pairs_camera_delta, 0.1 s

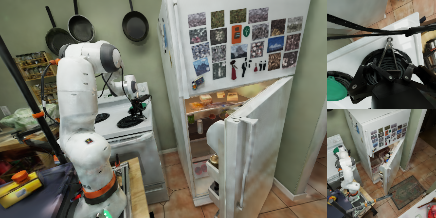R -207 69 1042, 15 92 35, -32 38 -87, 88. Camera 439, -16 -92 -36

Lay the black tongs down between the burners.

position x=+0 y=+6 z=+1 rotation rx=+1.2 ry=+0.7 rz=-0.3 grip=-1
